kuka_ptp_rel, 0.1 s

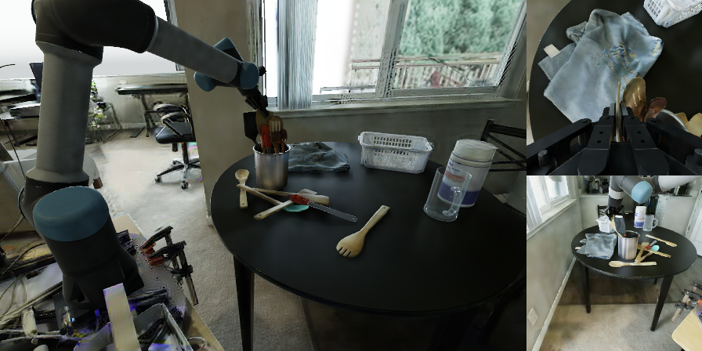R joints -169 -67 89 -139 -107 9, 700 198 266, 48 -20 -85, -8 -98 18, 5. Camera 10 -574 518, 58 67 -46, 75 -67 -3

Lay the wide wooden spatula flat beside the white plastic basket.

PTP_REL {A1 0.46, A2 -0.32, A3 -0.88, A4 0.10, A5 -0.24, A6 -0.17}
GRIP(0.0)
